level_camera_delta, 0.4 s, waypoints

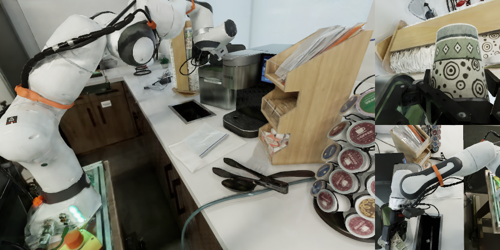R 49 175 1129, -36 39 85, 11 -88 46, 79. Camera 762, -5 49 87, 100 10 0

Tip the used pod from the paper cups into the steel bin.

R505496512493510519499
